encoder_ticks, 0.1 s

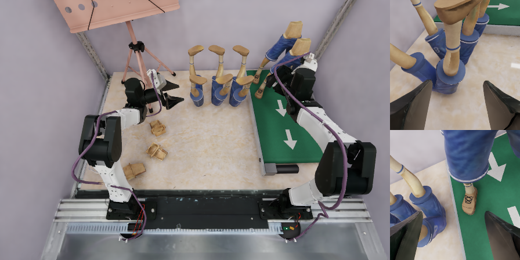R joints -1 87 61 9 1 26, 479 -303 224, 96 -4 -29, -17 -89 -42, 81. L joints -5 109 63 47 64 8, 455 114 194, 35 -94 0, -93 -34 -15, 64. Camera -117 19 860, 50 3 -87, 0 -100 -4
2039,3042,2745,2155,2065,2345,81,1989,3291,2763,2584,2780,2141,64

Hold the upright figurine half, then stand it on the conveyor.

1994,2984,2811,1861,1900,2340,80,2001,3338,2837,2552,2857,2176,64
